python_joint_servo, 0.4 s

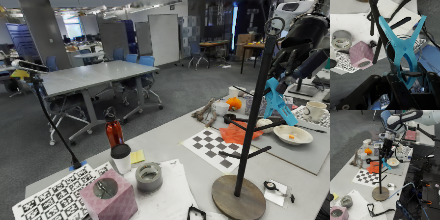R joints 13 6 -28 -115 47 106 -97, 569 30 396, 7 68 -73, -90 36 24, 33. Camera 445 470 541, 71 -56 -44, -64 -76 -7
arm.servo_j([0.229, 0.113, -0.484, -2.002, 0.827, 1.844, -1.685])
arm.gripper.move(0.033)

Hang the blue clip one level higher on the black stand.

arm.servo_j([0.241, 0.132, -0.484, -1.996, 0.846, 1.868, -1.672])
arm.gripper.move(0.000)
